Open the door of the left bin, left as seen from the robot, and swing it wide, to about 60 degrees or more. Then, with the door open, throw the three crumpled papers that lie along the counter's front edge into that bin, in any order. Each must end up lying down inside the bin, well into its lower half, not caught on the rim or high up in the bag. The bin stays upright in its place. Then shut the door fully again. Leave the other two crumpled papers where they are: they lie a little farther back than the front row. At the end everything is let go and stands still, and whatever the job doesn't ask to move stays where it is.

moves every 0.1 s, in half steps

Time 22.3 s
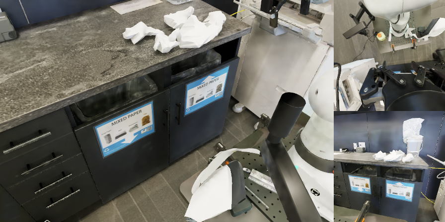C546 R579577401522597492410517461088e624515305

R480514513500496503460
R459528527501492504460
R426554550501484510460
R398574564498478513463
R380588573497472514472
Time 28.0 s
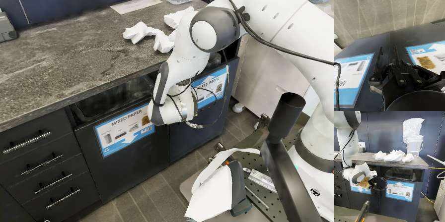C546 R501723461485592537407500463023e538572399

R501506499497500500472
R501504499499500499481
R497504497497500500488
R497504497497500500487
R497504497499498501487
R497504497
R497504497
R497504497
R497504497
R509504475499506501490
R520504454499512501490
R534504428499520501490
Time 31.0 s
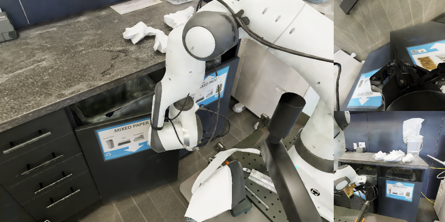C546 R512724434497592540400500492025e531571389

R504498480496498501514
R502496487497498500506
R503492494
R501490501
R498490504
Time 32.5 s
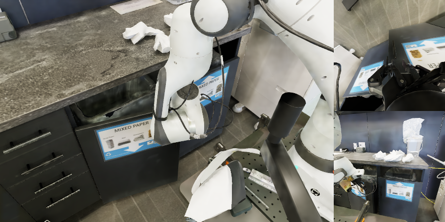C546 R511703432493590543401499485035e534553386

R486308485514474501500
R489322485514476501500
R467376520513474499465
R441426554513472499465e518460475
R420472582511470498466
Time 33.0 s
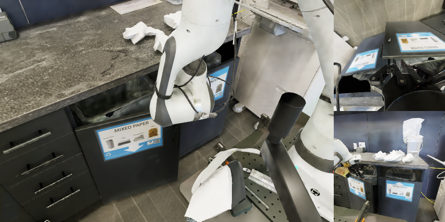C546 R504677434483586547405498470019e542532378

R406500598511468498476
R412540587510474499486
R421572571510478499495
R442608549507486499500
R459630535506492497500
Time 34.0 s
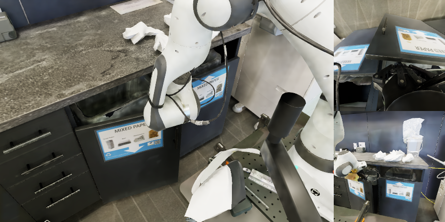C546 R492695446478586547410501456000e535551386

R484512485
R490510471500494503500
R497510459499494501500
R503510429494486497500
R504508404489480494500
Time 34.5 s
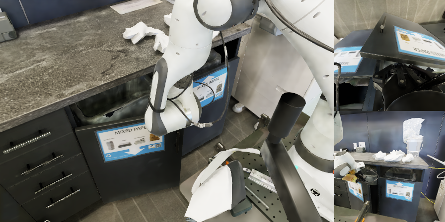C546 R491697439476587544412500452000e535550386

R500504380483474491500
R497500364479468486500
R488496358477464484500
R480492358478462482500
R469490360480460481500
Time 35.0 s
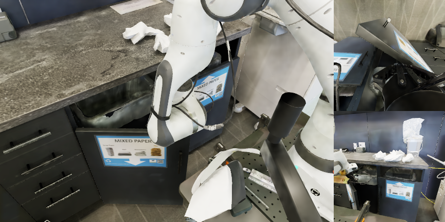C546 R490698415477593527422499437000e535544380

R461490361481460479500
R453492367485460481500
R443492373488460484500
R438492389493464490500
R433494407497466494500
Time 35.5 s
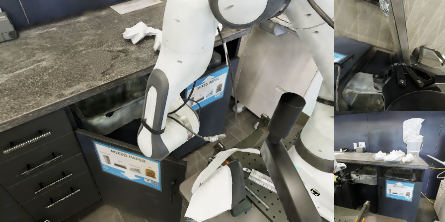C546 R483697389483598512440499420000e533538364

R439498437500474497500
R448500461501480499500
R460502486503488500500
R470502500501492501500
R476484527505494509500
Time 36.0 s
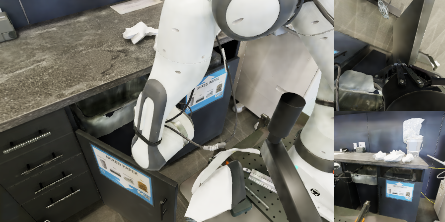C546 R478696381483598510447500415000e533537357

R480466546509496516500
R484432580519496529500
R495404600523496536500
R510380611525496539540
R520366613526494536540e578438581
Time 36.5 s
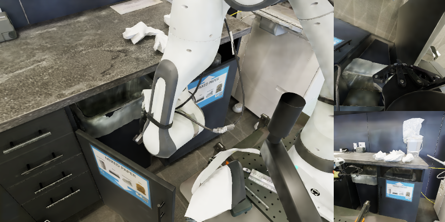C546 R477684397466591521447500415006e539533370

R530358606526494531540e586428551
R536352592523496528540
R538348582523496525540
R541346579523496525540
R542346581522496523540
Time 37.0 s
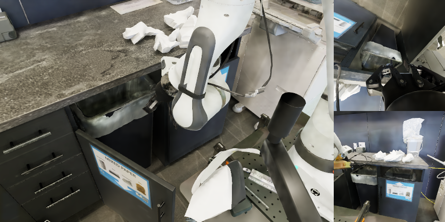C546 R485659415451580533450505414050e555520377

R544346582523494522540
R543344585525492518534
R543342588526490517525
R543340588528486512516
R542342587528484510507
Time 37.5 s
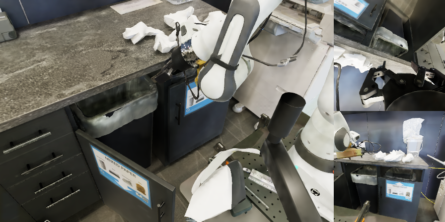C546 R494633431440569540456513411089e574508374

R539360578525484504500
R534374569524484500500
R522402553518488499500
R514424542516490499500
R500448530510494502500
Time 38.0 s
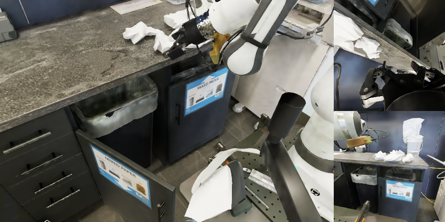C546 R501616439436565542464524410089e588502366

R492466524507498502500
R488478522
R486482521
R486482521
R486482521
R486482521
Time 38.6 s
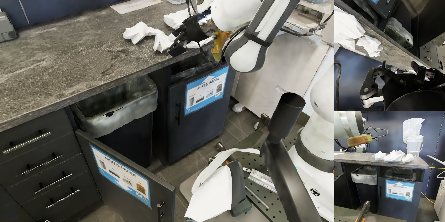C546 R501613440436564542465525410089e590502365

R489486518
R492492512
R495498507
hold
hold
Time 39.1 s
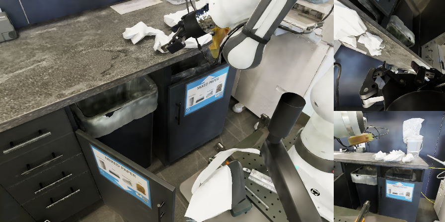C546 R500612442435563543465526410089e590502365

R499504499
hold
hold
hold
hold
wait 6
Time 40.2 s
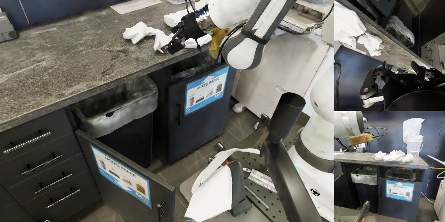C546 R500612442436563543464525410089e589502365

R497498506497508503465
R495500510495518507465
R492502515492534512467
R487504515491542514477
R485506511491548517486
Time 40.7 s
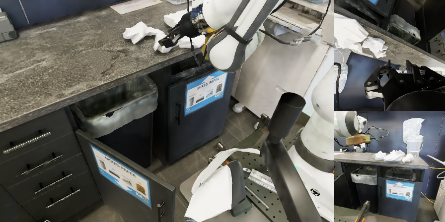C546 R499612447441561553445517418055e586502365

R485506511489550518495
R485506516491552519500
R482504528491552519500
R479504533492554518500
R477504537491554517500
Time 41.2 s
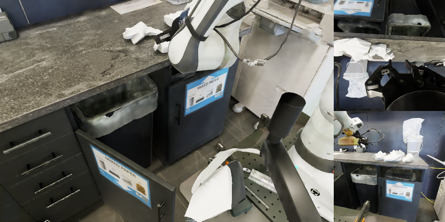C546 R498613449456560566417501444053e577504365

R476504539491556517500
R474504540492556518500
R474504543494556517500
R476504544492556515500
R477504543494552511500
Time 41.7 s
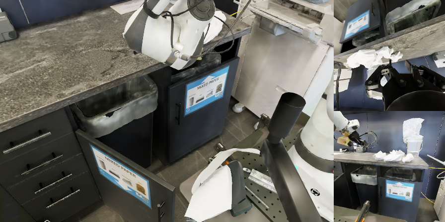C546 R495613453474562574403485479053e567509368

R479502542495546510500
R482500536498534507500
R488500531500526503500
R495498521503516497500
R498496515504508496500
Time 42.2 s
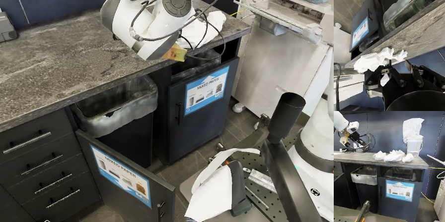C546 R492615457484564575403477499053e559514372

R500494511505504493500
R503492509505502493500
R504490507505500493500
R503490506506500495500
R503494506
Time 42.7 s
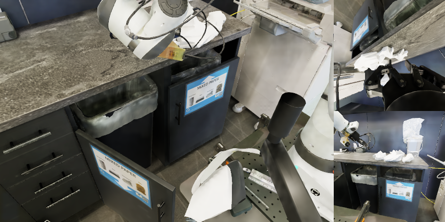C546 R492614458486563576402479499053e558515372

R504498504
R503500503
hold
hold
hold
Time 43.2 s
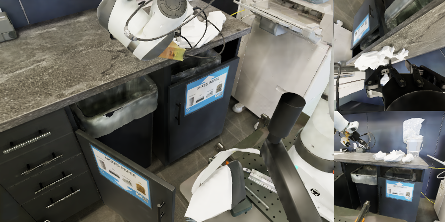C546 R492614458487563577402480500053e557516372

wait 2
R498508507498508504500
R501516516497516508500
R499532528494530514500
R500546538492540518500
R498556548494544520500
R496564555495542518500e438570536
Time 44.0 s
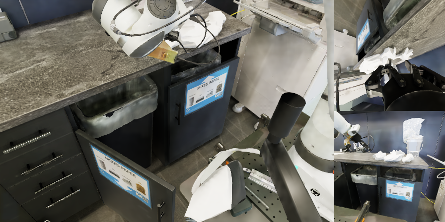C546 R493619463495565576405474516053e552521376

R498570559498534515500e442570532
R496572561498526513500
R492572556498516510500
R492572553498510510500
R491560546500508508500
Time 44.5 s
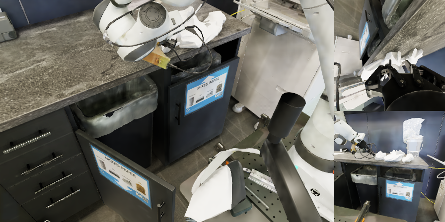C546 R494631473502566575408471528053e545532381

R491548541500504508500e473540509
R488530528501502507500e480526502
R488518517501502507500
R487510504500502508500
R489508500498502507500
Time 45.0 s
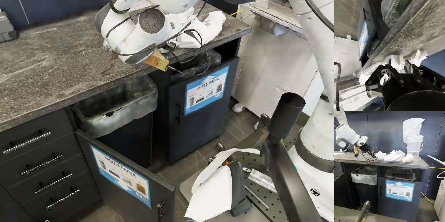C546 R494635477503565576409471528053e542536382

R493506501498502507460
R496508501498502507460
R497508503497502506460
R499506501498502504460
R500504500499500501468
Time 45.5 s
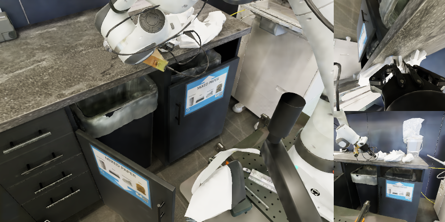C546 R493636477502566575410468529021e541536382

R500502500499500501476
R500502500500500500482
R501502499500500500483
R501502499500500500483
R501502499500500500483
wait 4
R506476492
R512452483500496500490
R525432463500490500490
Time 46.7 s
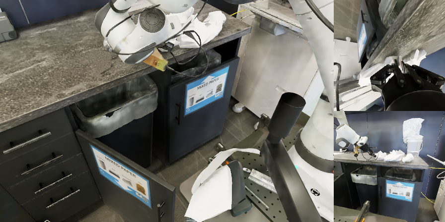C546 R493635477501566575410468529017e542535382

R539414442499484499490
R539420436499482499490
R535432438499480501490
R527454453499484501490
R523474465500490500490
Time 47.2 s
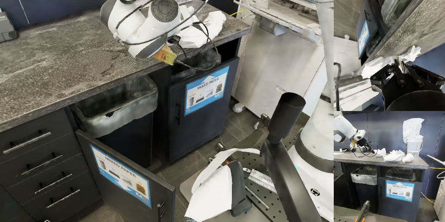C546 R497625470496566575408468524017e549524376

R515484478499492499490
R509488486500494500490
R505488490
R502484493
R502484493
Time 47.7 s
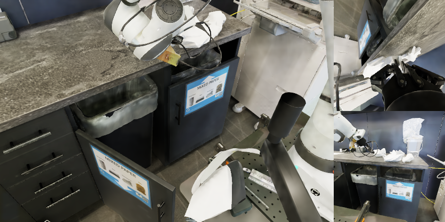C546 R499624468495566575408468522017e551522375

R500486494
R500492497
R500496497
hold
R499504501
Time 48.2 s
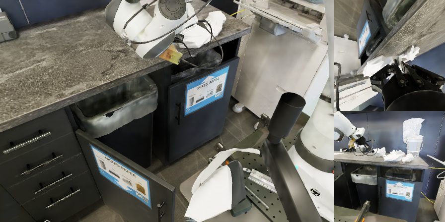C546 R499622467494566575408468521017e553520374

R499504501
R498504504
R498504504
R498504504
R500504503
R500504503
R500504503
R500504503
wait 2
R498498504
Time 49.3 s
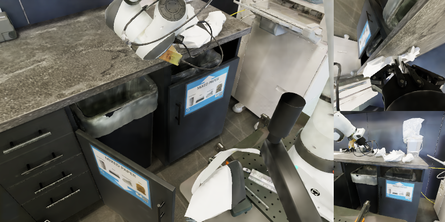C546 R499623467494566575408468521017e553520374

R498496504
R498496504
R504496475500494500490
R512496445499488499490
R521500390496474496490
R532500340493464495490
R527504306489452491490
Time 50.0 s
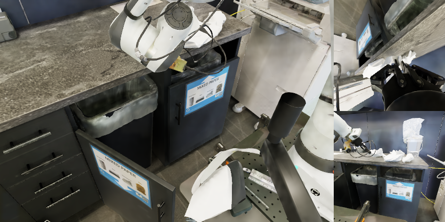C546 R498625456487566574405470510017e555517370

R526508290485444490490
R512518301482440484490
R500528317482438481490
R482542342484438477490
R468556363487436474490
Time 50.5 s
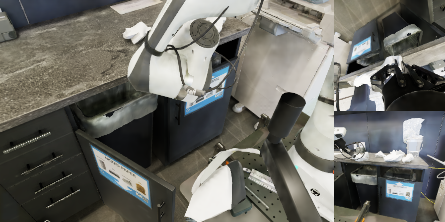C546 R494632422470575559405480478017e563509359

R458580381491436470490
R449600392494436470490
R443626411500440470490
R438648427503444470490
R425658466508456479490
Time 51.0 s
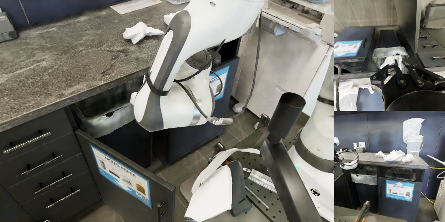C546 R483651402463582543418493443016e554516359

R408658501512466486490
R402636544517482498490
R404616578520496506490
R405590604524504514490
R407570614525508518490
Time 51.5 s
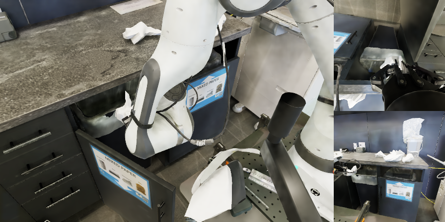C546 R467673409459578547425500434016e534538367

R406552620525508521490e438628525
R406542620526508522490e447624516
R406532620529506525490
R406526617530504527490
R407522614532502525490
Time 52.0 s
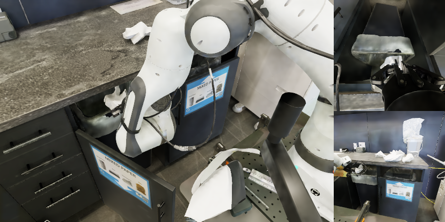C546 R452679431451564559423500436016e526558372

R408520615533502527490e469646499
R411516613533502527490e476650492
R412514608533502527490
R425510581526500522490
R437508561520500519490
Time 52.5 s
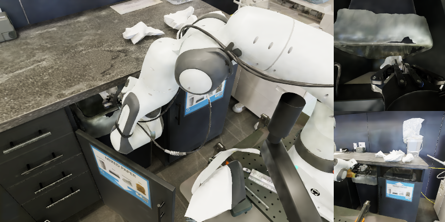C546 R440682450445548568422501437016e523579373

R458502537515500513490
R472498520510500510490
R484496509507500507490
R491494505505502506490
R496494504504502504540
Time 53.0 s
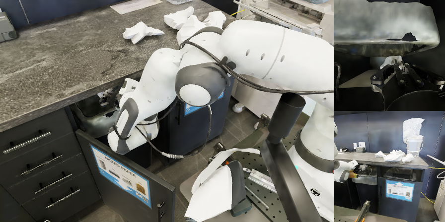C546 R435683453442543570423500436016e523588373

R498496504504502502540
R501498504503502500540
R503500503501502501540
R504500502500502500540
R504500502500502500533
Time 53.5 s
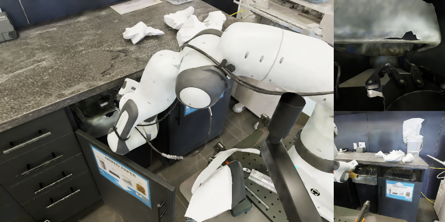C546 R435682454442541570423500437055e523589373

R503500500500502500524
R501498501500500500515
R500500500500500500507
Re499498493
hold
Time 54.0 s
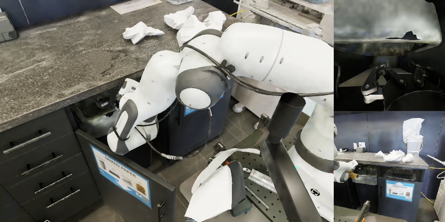C546 R435682454442541571422500437075e523589372

hold
R501504499
R501504499
hold
hold
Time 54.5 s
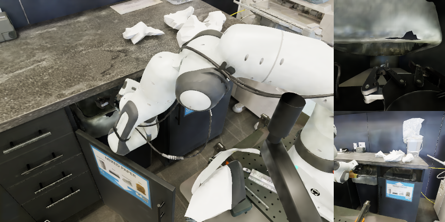C546 R435682454442540571422500437075e523588372

R522502477493500493500
R543504455486498488500
R581500417475498479500
R609490385467496473500
R631462368464494470513
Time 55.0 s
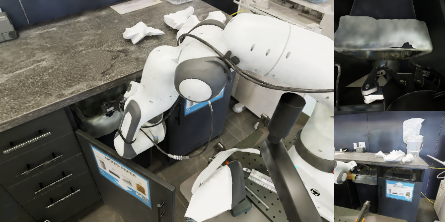C546 R444686446447551568422500438076e523579371

R648440360463494469513e535272484
R663412373466494472511e556266487
R677398382468492475500
R688388405475490476500
R687378425481488482500
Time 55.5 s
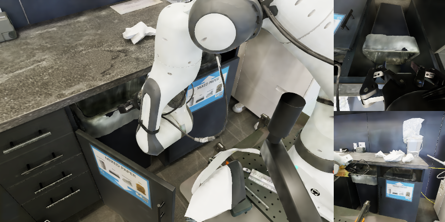C546 R468672431454565560422502438089e530548369

R674364459493484490500
R662354486503478497500
R652354511510476502500
R646358528514474503500e633382535
R640364539515472502500e639394535
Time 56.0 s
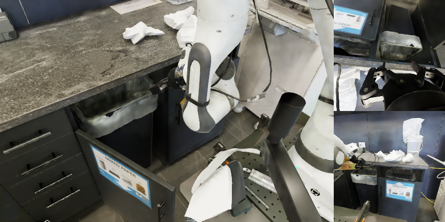C546 R496650436449563559428507431089e548525375

R634370545515472502500
R630378554514470501500
R625382564514468498500
R623390577514468495500
R621400587514468492500
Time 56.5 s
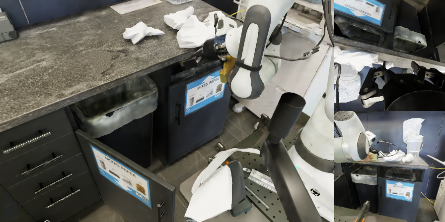C546 R522632452441559556439513422089e572514384

R617414596515466489500
R611422608513466488500
R604434619510468485500e594496528
R601442627509470483500e572514542
R601448633508470485500
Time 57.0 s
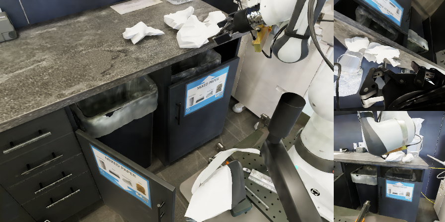C546 R544620471437560550453521414089e591510388

R597456634506468483500
R583470622503470486500
R570480607502470487500e529566593
R545494578499472490500e530560579
R530498556497476494500
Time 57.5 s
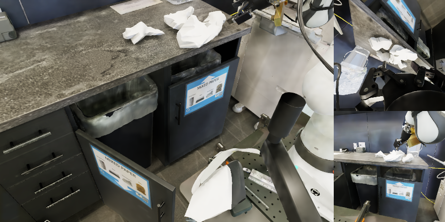C546 R563612493438564545465529411089e598516398

R513498529497482500500
R501500510497486500500
R494500497496488501500
R492498488496488501500
R493494487496490501500
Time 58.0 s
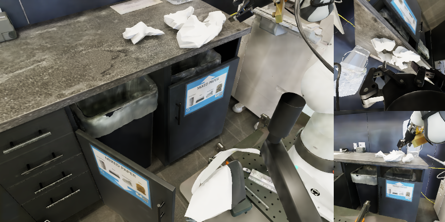C546 R564613498436564542470529409089e599521404

R496494487499490501500
R499494490499492501500
R502496493
hold
hold
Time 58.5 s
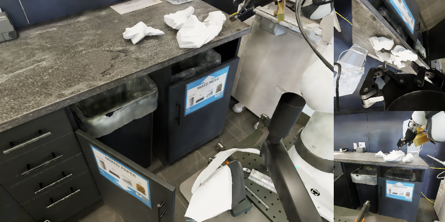C546 R565612497434564539473528408089e600521404

hold
hold
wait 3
R494508503503492497500
R489516502507482496500
R477532505513464493500
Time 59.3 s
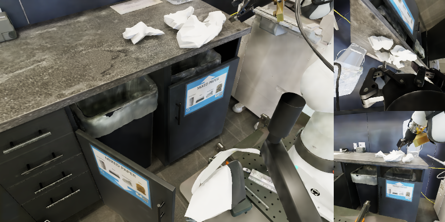C546 R564612497434565538475529407089e600522405

R471546507519450491500e521562555
R470554512520444489500e530572562
R470554517522446491500
R467558523519456494500
R455564525517466495500
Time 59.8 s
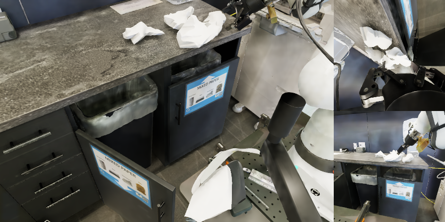C546 R558621497429566523504537407089e603532414

R445570523513476499500e514568544
R440574520510484499500e514564539
R451564521508490500500
R465554521507494499500
R481534518507496499500
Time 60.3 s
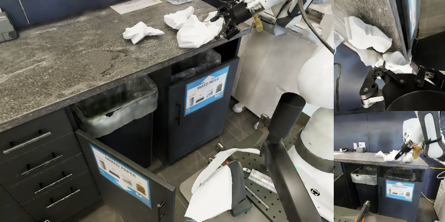C546 R548634499427566518513539409089e605543420

R491520514509498497500e510516507
R497510511507498496500e510506502
R501504510507498496500
R503504509506498497460
R500506506504500499460
